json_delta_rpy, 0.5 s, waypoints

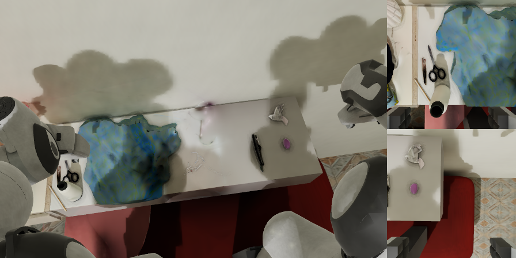R 331 -489 253, -1 0 -100, 1 -100 0, 78. L 353 380 204, 0 1 -100, 0 -100 -1, 76. Camera 27 43 947, 45 -6 -89, -14 -99 0

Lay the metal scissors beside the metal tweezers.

{"done": true}
